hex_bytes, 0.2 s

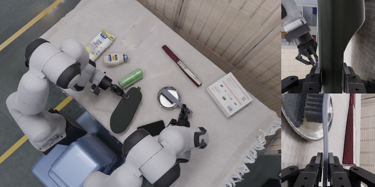R 237 1415 273, 14 46 88, 26 -87 41, 7. L -92 1398 337, 83 20 -51, -18 98 8, 22. Camera 1460, 0 97 24, 100 0 0

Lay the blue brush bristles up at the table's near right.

91391673C7C69187B2FFD800800800800800800FFF
